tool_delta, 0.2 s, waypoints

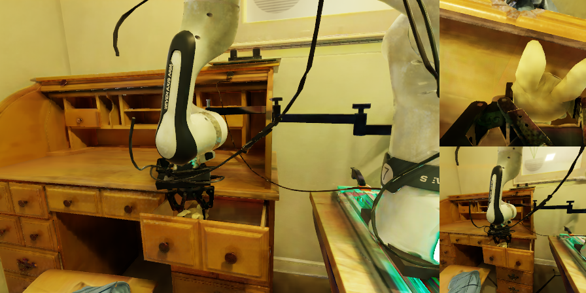R -84 339 599, 9 99 6, -100 9 4, 52. Camera 266, 0 20 98, 100 3 0

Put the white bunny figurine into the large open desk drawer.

R496490530501495500460
